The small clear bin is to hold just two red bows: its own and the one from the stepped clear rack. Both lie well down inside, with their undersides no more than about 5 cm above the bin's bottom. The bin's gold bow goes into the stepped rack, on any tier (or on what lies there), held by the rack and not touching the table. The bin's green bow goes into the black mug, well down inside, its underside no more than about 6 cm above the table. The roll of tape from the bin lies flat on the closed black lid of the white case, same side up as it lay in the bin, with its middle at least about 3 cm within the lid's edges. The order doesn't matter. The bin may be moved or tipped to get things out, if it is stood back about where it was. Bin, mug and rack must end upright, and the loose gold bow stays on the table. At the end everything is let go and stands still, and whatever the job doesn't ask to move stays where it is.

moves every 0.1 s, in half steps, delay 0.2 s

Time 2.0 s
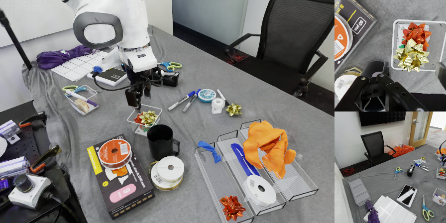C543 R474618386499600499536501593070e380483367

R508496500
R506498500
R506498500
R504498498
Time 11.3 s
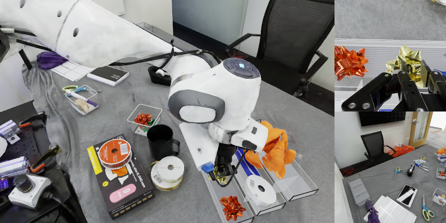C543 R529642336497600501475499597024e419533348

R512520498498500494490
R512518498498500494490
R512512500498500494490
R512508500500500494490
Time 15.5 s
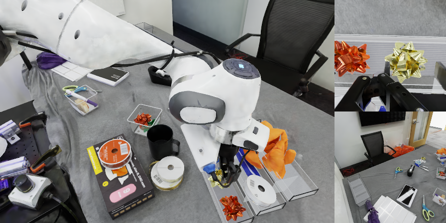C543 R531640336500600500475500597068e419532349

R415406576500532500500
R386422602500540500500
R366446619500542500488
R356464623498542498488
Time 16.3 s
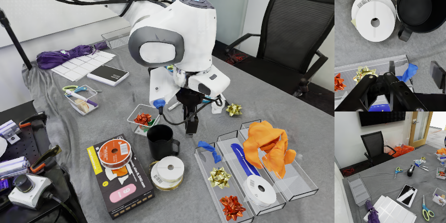C543 R506619360497600500500500600056e401500359

R372494608500540492500
R376494608500538492500
R394498596500538492500
R412502586500536490500
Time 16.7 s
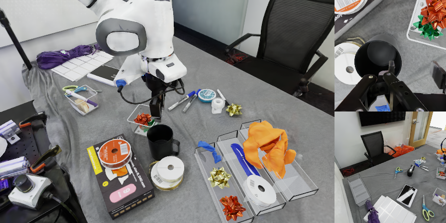C543 R485619378496600499517501599056e389489364

R443506563500534490500
R469510543500530490500
R496504524500522490500
R514500512502516492500
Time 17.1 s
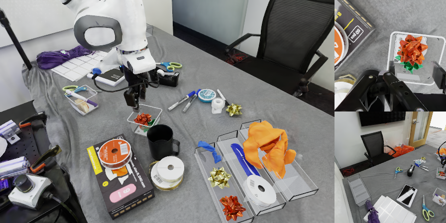C543 R469621390496600499531502595056e381483368

R524494506502510492500
R530492505502508492500
R530492507502508492500
R530492507502508492500
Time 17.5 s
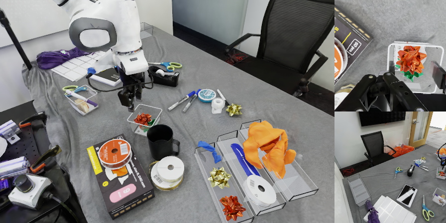C543 R466622391496600499535502594056e379483368

R524494508502506494500
R518494506500504496500
R514496506
R510500504
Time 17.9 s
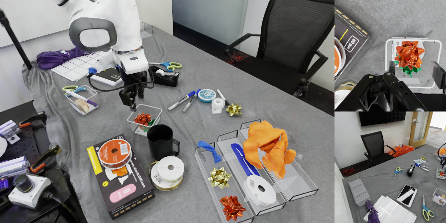C543 R468622392499600500538500593056e379483368

R506502504
R502504502
R500506500
R500506500
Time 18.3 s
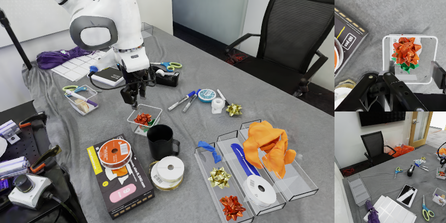C543 R469621392500600500539500592056e379483368

R500506498
R500504498
hold
hold
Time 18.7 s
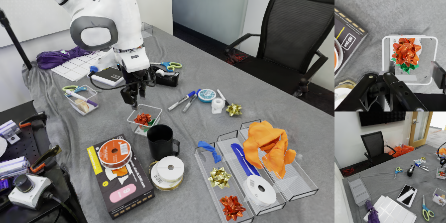C543 R469621392500600500539500592056e380483369

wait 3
R500516498
R500530498
R502554498
R506570498
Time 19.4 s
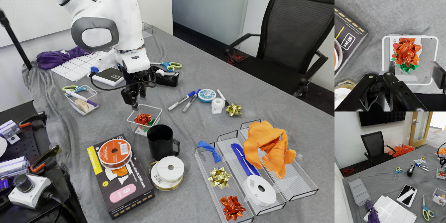C543 R469622392499600500539501592056e381484369

R508560498
R510558500
R510550500
R510540500
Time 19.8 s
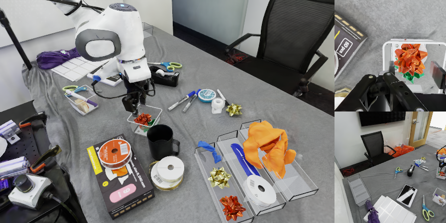C543 R468631392498600499539502592056e385487370

R510534500
R508530500
R508526500
R508522500
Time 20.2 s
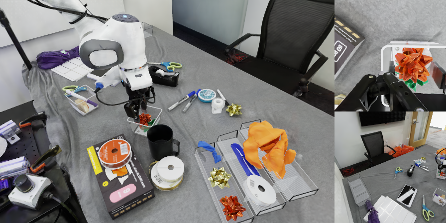C543 R469637392498600499539502592056e389490371

R508520500
R508520500
R506520500
R506516500
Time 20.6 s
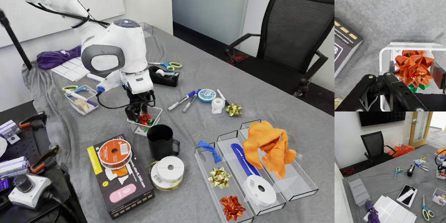C543 R469640392498600499539502592056e391491372

R506512500
R506506500
R506502500
R506502500
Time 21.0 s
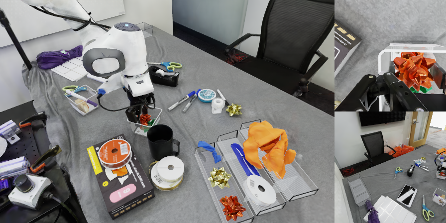C543 R469642392498600499539502592056e392492372

R506502500502500496460
R504502500502500496460
R500502500502500498460
R498502498502500498460
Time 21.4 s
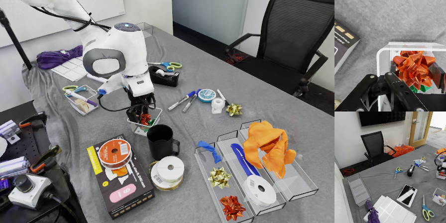C543 R470642392499600499539501592048e392492372

R496500498502500500468
R494500500500500500477
R494500500500498500479
R494498502500498500479
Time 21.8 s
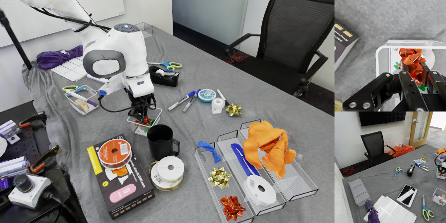C543 R470642392500600499539500592022e393493372

R494498502500498500479
R496498502
R496496502
R498496500
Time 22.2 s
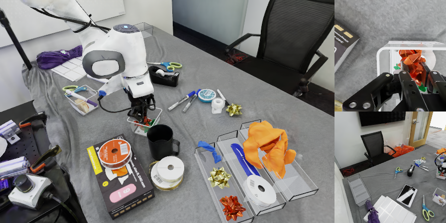C543 R470642392500600500539500592022e393493372

R498496500
R498496500
R498496500
R500496500
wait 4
R500482500
R500464500
R498430500
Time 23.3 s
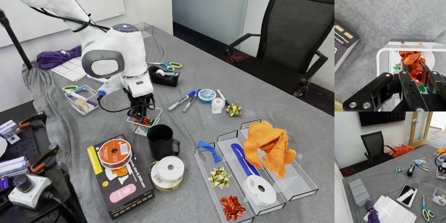C543 R470642392501600500538500592021e391492372

R496404498
R492394496
R492396496
R514424490
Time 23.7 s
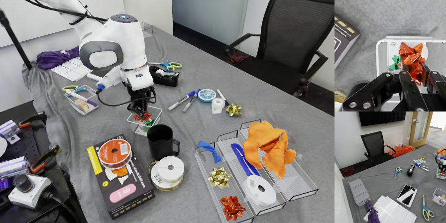C543 R471632393502600500538499592021e387488371

R540450485
R584476476
R625490470498500506490
R659508467498502506490
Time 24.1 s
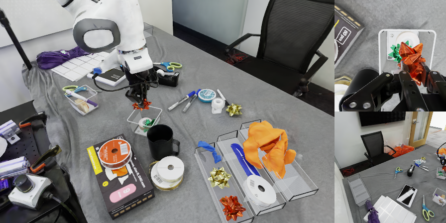C543 R474620392503600501538498593021e383485369

R681526467498502506490
R677564473498500506490
R666594479500500508490
R622630490500500508490
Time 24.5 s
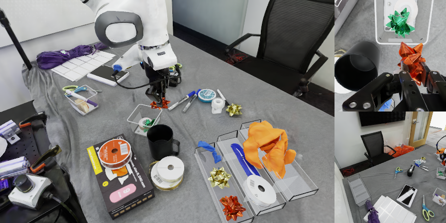C543 R495618386503600500538499592021e392492368

R584650500500500506490
R550642507502500506490
R534622513
R528588513
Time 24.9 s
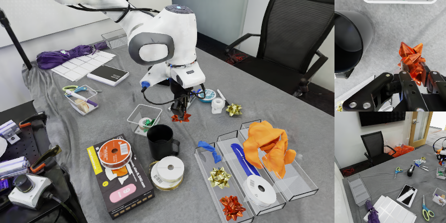C543 R506632383501600499538501593021e405504369

R526564512
R522540510
R520526510
R518518510
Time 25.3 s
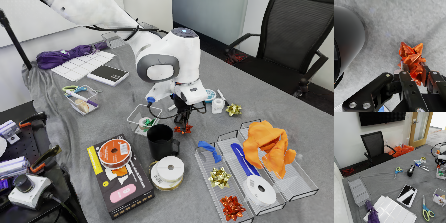C543 R508645383500600499538501593021e410513370

R516516510
R514518510504502500540
R512518510502502500540
R510518508502502500540
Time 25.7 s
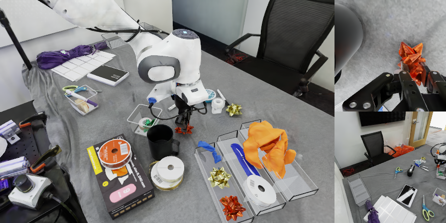C543 R509645384500600499538501593021e411514370

R508514506502500500532
R506508506500500500522
R504502504500500500512
hold
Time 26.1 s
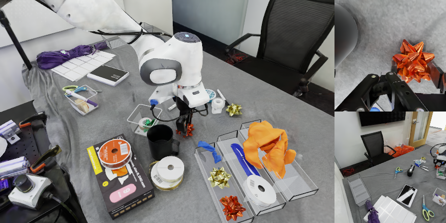C543 R510647384500600500538500592055e412516370

R498496500
R496496500
R494496498
R494496498
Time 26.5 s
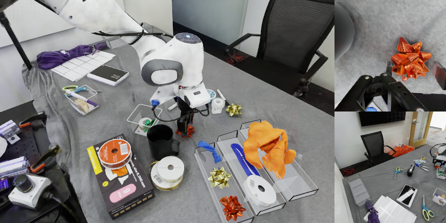C543 R511648385500600500538500592063e412517370

R494496498
R494496498
R494496498
R494496498
R494496498
R494496498
R494496498
R494496498
R494498498
R494498498
R496500498
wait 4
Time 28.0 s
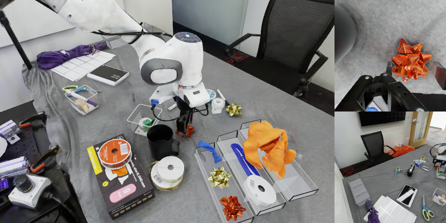C543 R510647385500600500538500592063e412516370

hold
R500482500
R500466500
R500432500
R500404500
R498402500498492496500
R494412498498484494500
R478418500496468488473
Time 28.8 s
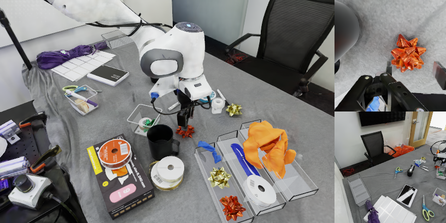C543 R511639385500600500538500592063e410512370

R464418497492454484473
R424424503490440478476
R390428510491432472487
R356450517493434472500
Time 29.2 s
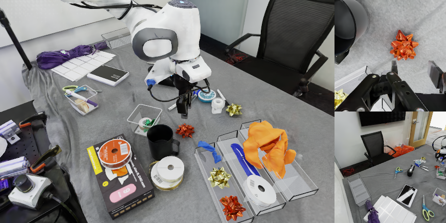C543 R509626386505600499526500597044e403502369

R334466521492440474500
R330482519492446476500
R336490519494448478500
R364498517494448478500
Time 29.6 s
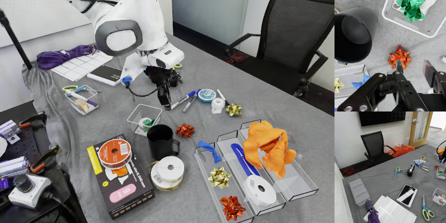C543 R492620388516599498498502600036e388489368

R394500516496448476500
R436502511496454478500
R468502507496462480500
R496498506498472486500
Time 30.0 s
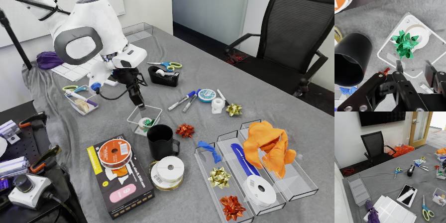C543 R469622391525597501474506596036e376481366

R512492506500482490500
R518490508500486492500
R522488508500490492500
R522488508500490492500
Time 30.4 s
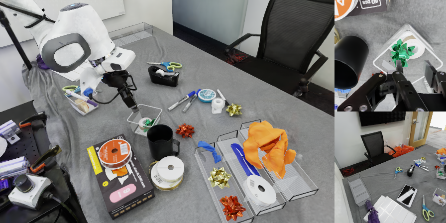C543 R465623390528596502467508594036e374480366

R522488508500492492500
R518490506500492494500
R514494502500496496500
R512496498
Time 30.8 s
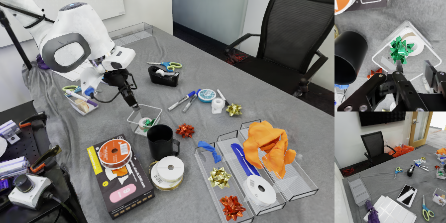C543 R466622391530595503465508593036e374480366

R508498498
R506500500
hold
R500504502
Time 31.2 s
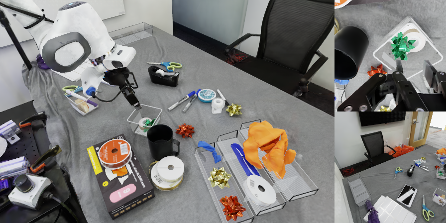C543 R468621391531595503463509593036e374480365

R500504502
R500504502
R500504502
R500504502
R500504502
R500504500
hold
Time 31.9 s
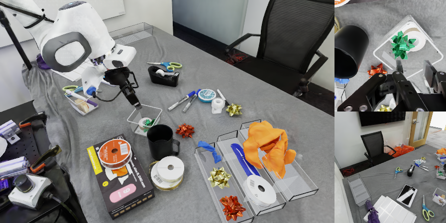C543 R468621391531595503463509593036e374480365

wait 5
R504514500
R510530500502500502500
R518552500502500506500
R526570500504498506500
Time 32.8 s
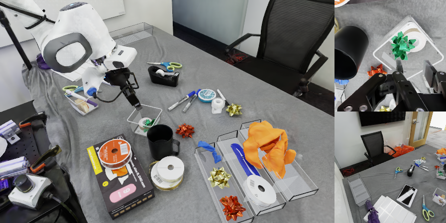C543 R468622391530595503463509593036e376481366

R532580503504498504500
R534582505
R528564507
R524556506
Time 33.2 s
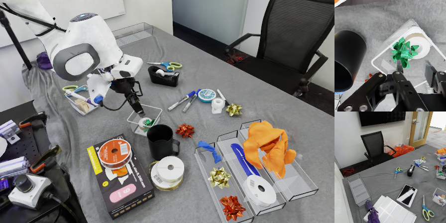C543 R470630391527596504463507593036e383484366

R524546502
R520534500
R518530500
R516526502
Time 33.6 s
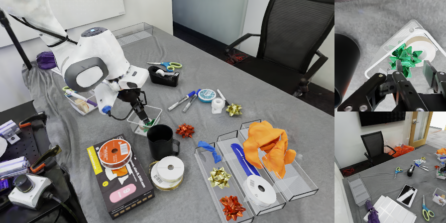C543 R473639391526596505463505593036e391491368

R514524502
R512520500
R512520500
R512518500
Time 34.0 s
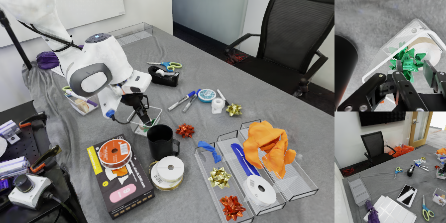C543 R474643392526596505463505593036e394493369

R510520500
R508516500
R506514498
R504508500
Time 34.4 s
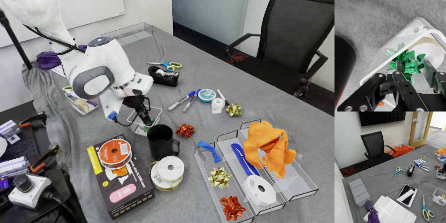C543 R475645392527596505462505592036e396495369

R502506500
R502506500
R502506500500500498464
R500506498500500498464
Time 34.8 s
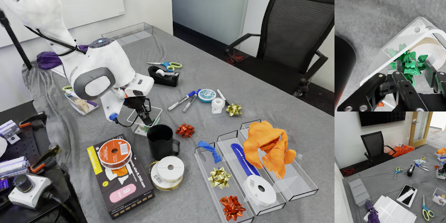C543 R476646392527596505462506592036e397496370

R498508498500502500467
R496508496500502500475
R496508496500500500476
R496508496500500500476
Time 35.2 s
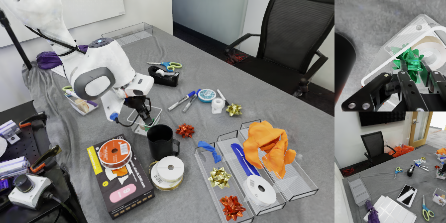C543 R477645392528596505462506592024e397496370

R496508496
R494508496
R494508496
R494508496
R494508496
R494508496
R494508496
R494508496
R494508496
R494508496
R494508496
R494508496
R494492496
R494476496
R494444496
R494410496
R492378494
R486354490
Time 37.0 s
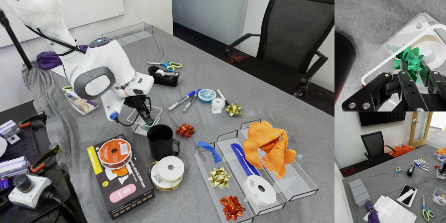C543 R478643393529596506463506593024e394494369

R485338470498500508490
R485330452496500512490
R496342418496498518490
R506360392496498520490
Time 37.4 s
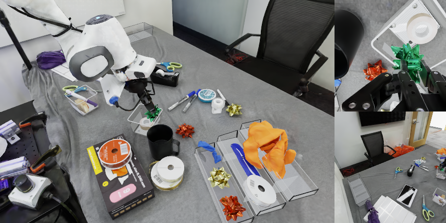C543 R481624392528596506464504593023e385486364

R520408374496496520490
R530452371498496518490
R528500391500496518490
R526530414502498518490
